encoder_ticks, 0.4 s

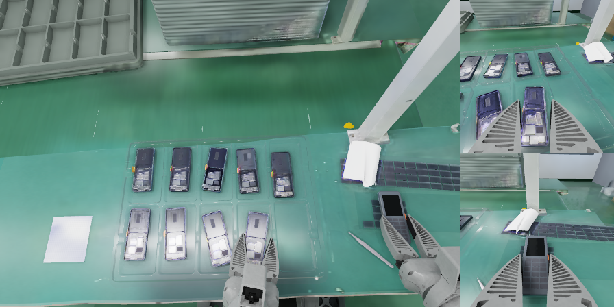R joints -111 -36 2 -133 48 -43 -25, 516 -266 30, 82 5 -58, 6 -100 0, 51. L joints 103 13 23 -144 -43 65 52, 453 66 50, 75 -9 -65, -11 -99 1, 56. Camera 383 89 732, 39 7 -92, 5 -100 -5
786,1639,2075,539,2594,1559,1760,51,3218,2197,2310,412,1564,2793,2642,56

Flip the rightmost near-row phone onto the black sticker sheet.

783,1637,2078,537,2595,1561,1764,41,3226,2189,2307,411,1589,2798,2621,55
